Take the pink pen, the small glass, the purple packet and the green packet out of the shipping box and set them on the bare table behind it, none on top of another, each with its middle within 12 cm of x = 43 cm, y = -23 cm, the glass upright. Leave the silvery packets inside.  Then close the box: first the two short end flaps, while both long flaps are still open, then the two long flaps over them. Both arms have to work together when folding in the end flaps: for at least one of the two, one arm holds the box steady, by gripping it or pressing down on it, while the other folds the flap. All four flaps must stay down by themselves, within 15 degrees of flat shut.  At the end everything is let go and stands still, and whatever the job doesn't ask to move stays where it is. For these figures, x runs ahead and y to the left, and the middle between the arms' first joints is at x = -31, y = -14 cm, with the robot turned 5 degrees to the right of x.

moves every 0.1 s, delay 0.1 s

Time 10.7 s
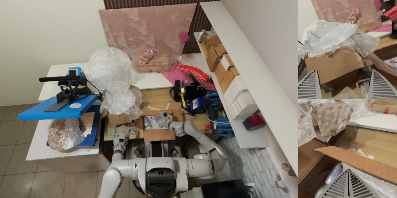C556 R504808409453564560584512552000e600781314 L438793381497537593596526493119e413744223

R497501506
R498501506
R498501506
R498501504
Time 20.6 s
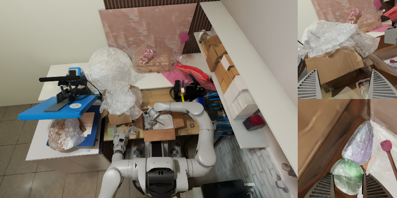C556 R490838396487599507580506560066e573727368 L438793381497537593596526493119e413744223

R499500499500500500495
R499500499500500500495
R499500499500500500506
hold
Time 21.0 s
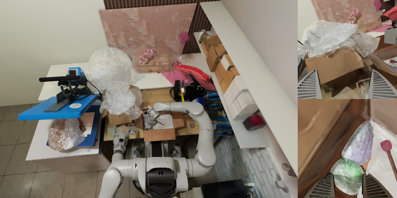C556 R490838396487599507580506560065e573727368 L438793381497537593596526493119e413744223

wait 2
R499494500499500501500
R499488500498500502500
R501479501498500503500
R502474502498500503500
R503461503499502502500
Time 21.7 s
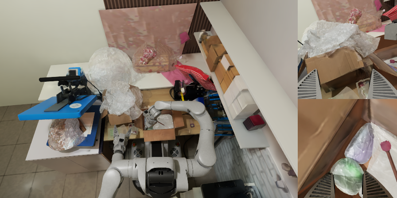C556 R489833395484599505580510560065e575724368 L438793381497537593596526493119e413744223

R505451505501505501500
R508443511504507500500
R509441516506509500500e515451496
R513444527509511501500e517451493
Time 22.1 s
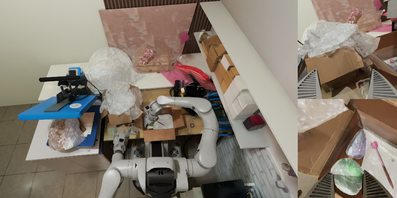C556 R491814395482598506584512554065e580713368 L438793381497537593596526493119e413744223

R518446537512512501500
R521452542513512501500
R523457543513512501500
R524461546513512502500e518471486
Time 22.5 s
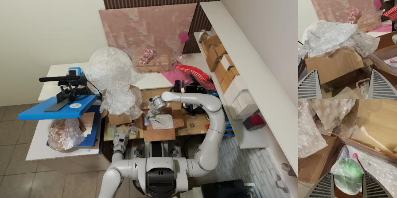C556 R497795408483596523591506541065e587699364 L438793381497537593596526493119e413744223

R524464548513512502500e515472486
R522473546511510502500
R520485541509508501500
R521492537507508501500
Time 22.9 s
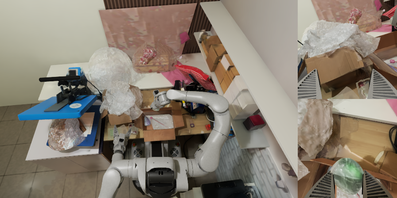C556 R505784424485591539596503528065e593692360 L438793381497537593596526493119e413744223

R514495525504505500500e501489496
R515502525503504500500e499491497
R515501531504504501500
R519505536505505501500
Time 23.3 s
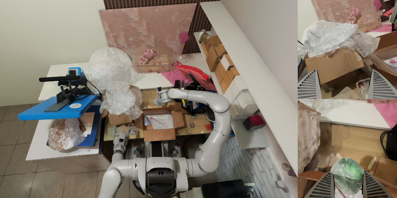C556 R511784434487588545598503522065e593691360 L438793381497537593596526493119e413744223

R514506523503504500500
R514510521502504500500
R517514528502504500500
R520518532502504500500e496510504
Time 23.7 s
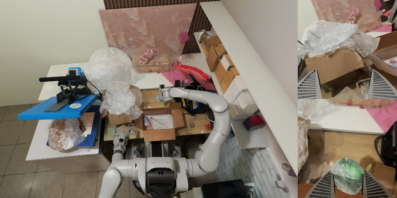C556 R516787444489586549599503516065e594693360 L438793381497537593596526493119e413744223

R514512520e496504503
R512510521501502500500
R515513528502503500500
R521520530502504499500
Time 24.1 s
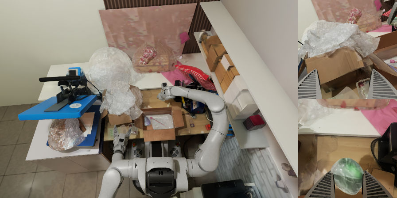C556 R521792454490585551599504512065e593696362 L438793381497537593596526493119e413744223

R514515518
R513515518501502500500
R516517525501503500500
R520522528501504499500
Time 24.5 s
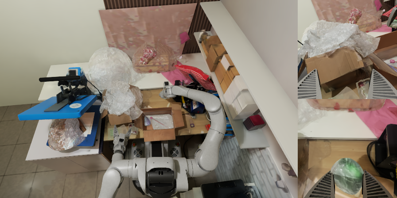C556 R526798463492584553600504509065e591702364 L438793381497537593596526493119e413744223

R513515516
R510520513e496520503
R511526518501501500500e494526504
R513532517
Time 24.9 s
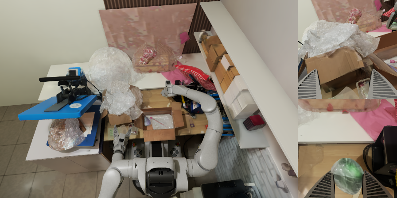C556 R530805471494584554600504506065e588708365 L438793381497537593596526493119e413744223

R509533514
R508536512500501499500
R506534507
R505532507
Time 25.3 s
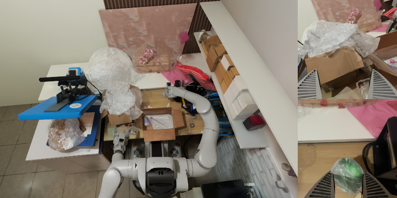C556 R533817476494584555600505504065e584718367 L438793381497537593596526493119e413744223

R504528507e489527500
R504526505e490525499
R505524501
R504518501
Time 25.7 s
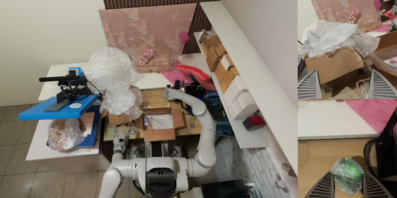C556 R533827479494583555600505504065e580727367 L438793381497537593596526493119e413744223

R504514501
R504512500
R504510500
R504508500
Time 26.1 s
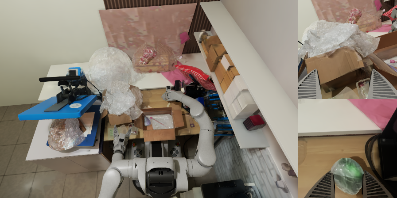C556 R533832480494583555600505504065e577730367 L438793381497537593596526493119e413744223

R504507500
R504506500
R505506501
R505505501
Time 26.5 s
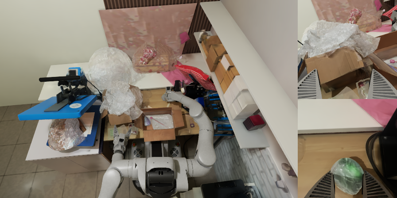C556 R533834479494584555600505504065e576732367 L438793381497537593596526493119e413744223

R505505500
R504504500500500498514
R504504500500500498509
R505502500
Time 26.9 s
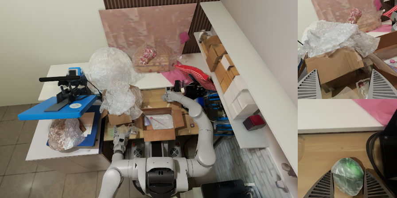C556 R533836480494583555600505504072e576733366 L438793381497537593596526493119e413744223

R506501500
R506501500
R505500501
R504500501
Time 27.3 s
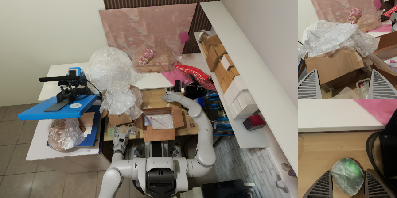C556 R533836479494583555600504504074e576733366 L438793381497537593596526493119e413744223

R503500500
hold
hold
hold
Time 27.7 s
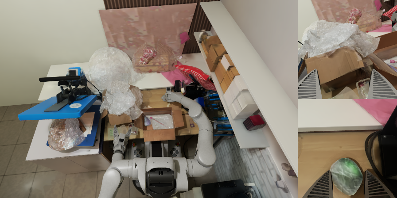C556 R534836479495584555600503504074e576733366 L438793381497537593596526493119e413744223

hold
R500492499500500500510
R500486498500500500510
R499469495500500501506
R497456491
R494445486
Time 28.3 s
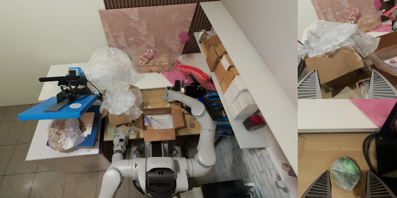C556 R535829477496584554600502505083e581727366 L438793381497537593596526493119e413744223

R491443482e528473494
R485447474500499503496e527479492
R485458465498498502500
R479463459497498503493
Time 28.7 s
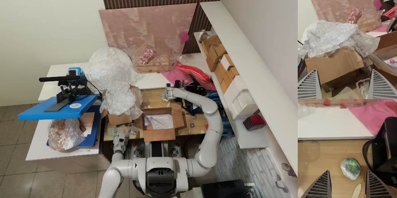C556 R531809468494584554600504505080e591716364 L438793381497537593596526493119e413744223

R474463459498498503495
R473464459499499503493
R473465459498499503500
R473465459498498503494
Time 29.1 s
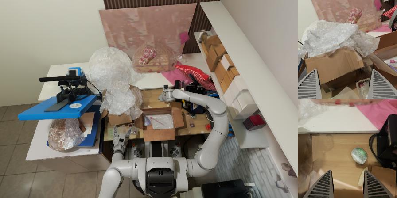C556 R522797450491586550600506508071e597708361 L438793381497537593596526493119e413744223

R473465459498498503500e504470494
R476474463498498503493e501470495
R479479470499498502495
R479484471
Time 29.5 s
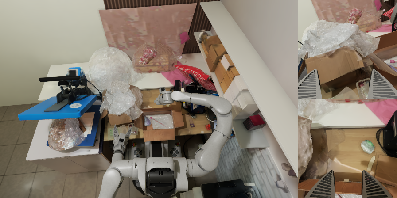C556 R512786434487587547599510510062e598699359 L438793381497537593596526493119e413744223

R486490481
R484499480498499501500e494483499
R480506474497498502500e491482500
R476506471498497501500
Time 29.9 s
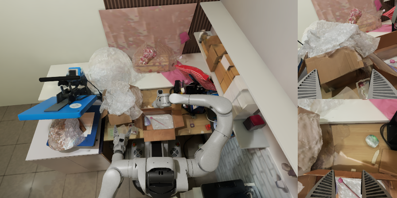C556 R507785425485588545599511512061e597695359 L438793381497537593596526493119e413744223

R485504481
R487513485498499501500
R485522483497499501500e489502506
R482530479496498501500e486504507
